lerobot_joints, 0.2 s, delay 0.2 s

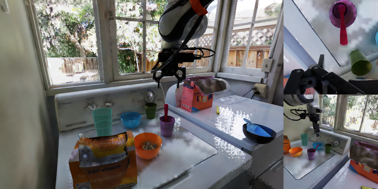R joints 3 0 5 -119 -6 127 37, 578 64 233, 13 -7 -99, 44 90 0, 88. Camera 31 431 396, 88 -37 -29, -39 -92 -1
{"j1.pos": 2.9, "j2.pos": -0.3, "j3.pos": 5.0, "j4.pos": -118.9, "j5.pos": -5.8, "j6.pos": 126.8, "j7.pos": 36.7, "grip.pos": 100}

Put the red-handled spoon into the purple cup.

{"done": true}
